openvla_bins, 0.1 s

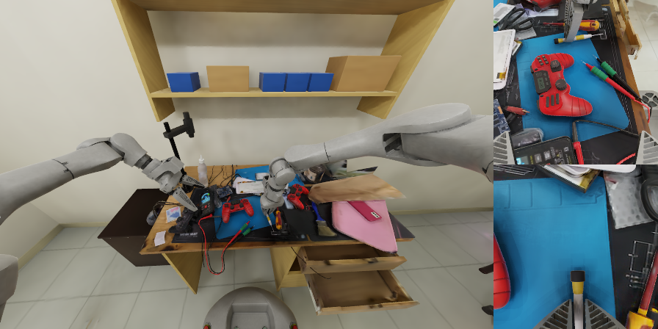R 106 253 723, -5 70 71, 97 -12 19, 9. L -217 147 625, 64 62 45, 1 58 -81, 119. Base. Camera 647, 0 -81 -58

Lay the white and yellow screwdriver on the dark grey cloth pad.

128 128 128 128 128 128 9 128 128 128 128 128 128 252 128 128 128
